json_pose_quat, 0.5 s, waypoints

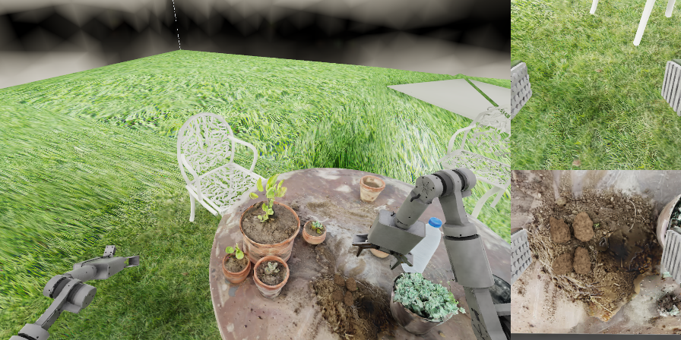R 477 -358 192, 19 -4 -98, -43 -90 -5, 81. L 602 449 41, 73 2 -68, 2 -100 -1, 81. Base. Head 0 34. Camera 50 -2 797, 83 -2 -56, -2 -100 1
{"right": {"position": [0.477, -0.358, 0.192], "rotation": [0.002, -0.970, 0.220, -0.100], "gripper": 0.081}, "left": {"position": [0.602, 0.449, 0.041], "rotation": [0.008, -0.917, -0.006, -0.400], "gripper": 0.081}, "base": [0.000, 0.000, 0.000], "head": [0.000, 0.588]}

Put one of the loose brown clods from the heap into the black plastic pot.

{"right": {"position": [0.478, -0.358, 0.192], "rotation": [0.002, -0.970, 0.221, -0.100]}, "left": {"position": [0.602, 0.450, 0.041]}, "base": [0.024, 0.004, 0.020]}
